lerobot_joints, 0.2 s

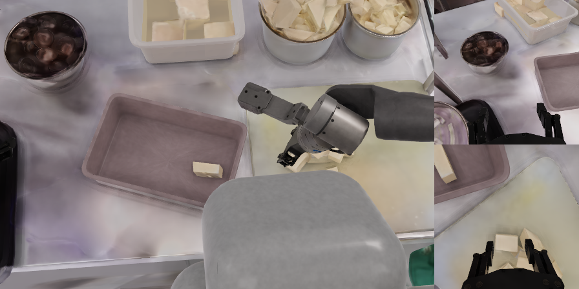R joints 106 39 -118 -119 120 50 -38, 371 -81 106, 29 11 -95, 82 -54 19, 46. L joints 24 43 -57 -118 -15 58 -71, 360 439 233, 76 -31 -57, -37 -93 1, 72. Camera -32 81 1051, 40 -2 -92, -6 -100 0
{"right_j1.pos": 105.5, "right_j2.pos": 39.0, "right_j3.pos": -118.2, "right_j4.pos": -118.8, "right_j5.pos": 120.2, "right_j6.pos": 50.2, "right_j7.pos": -37.7, "right_grip.pos": 64, "left_j1.pos": 23.7, "left_j2.pos": 42.8, "left_j3.pos": -57.1, "left_j4.pos": -117.8, "left_j5.pos": -15.0, "left_j6.pos": 58.3, "left_j7.pos": -70.6, "left_grip.pos": 100}

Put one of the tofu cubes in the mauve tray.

{"right_j1.pos": 108.3, "right_j2.pos": 40.1, "right_j3.pos": -121.0, "right_j4.pos": -120.2, "right_j5.pos": 123.5, "right_j6.pos": 48.8, "right_j7.pos": -40.7, "right_grip.pos": 65, "left_j1.pos": 23.7, "left_j2.pos": 42.8, "left_j3.pos": -57.1, "left_j4.pos": -117.8, "left_j5.pos": -15.0, "left_j6.pos": 58.3, "left_j7.pos": -70.6, "left_grip.pos": 100}
